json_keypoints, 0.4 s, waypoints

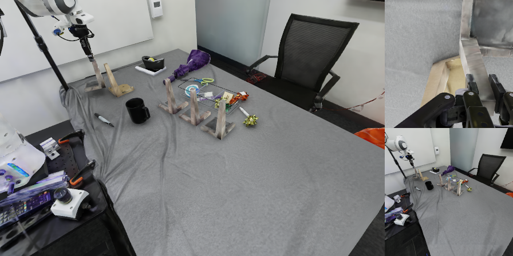R 403 417 222, -1 2 -100, 24 97 2, 19. Camera 263 -713 611, 40 62 -68, 81 -59 -6
{"arm": {"points": [403.4, 415.0, 341.6, 398.0, 398.4, 221.3, 407.4, 436.1, 222.0]}}

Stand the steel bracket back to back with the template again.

{"arm": {"points": [407.7, 336.7, 311.3, 407.9, 330.6, 191.0, 405.6, 350.9, 191.7]}}
